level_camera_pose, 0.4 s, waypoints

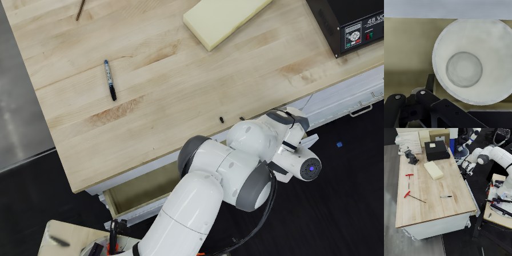R 266 1753 419, -20 87 45, 92 0 40, 88. Camera 1525, 0 97 26, 100 0 0
R566938355480587545592500540088

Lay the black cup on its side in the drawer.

R567928353480587546592500540087
